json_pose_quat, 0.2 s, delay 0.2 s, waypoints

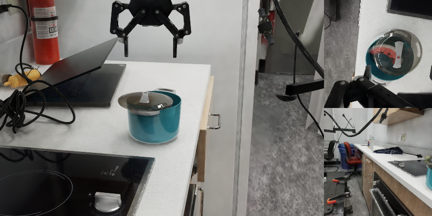R 559 -288 172, 1 1 -100, 99 15 1, 88. Camera 410 476 374, 15 -92 -37, -99 -16 0
{"arm": {"position": [0.559, -0.288, 0.172], "rotation": [0.001, 0.651, 0.759, 0.006], "gripper": 0.088}}

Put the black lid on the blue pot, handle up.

{"arm": {"position": [0.557, -0.289, 0.177], "rotation": [0.000, 0.653, 0.758, 0.000]}}
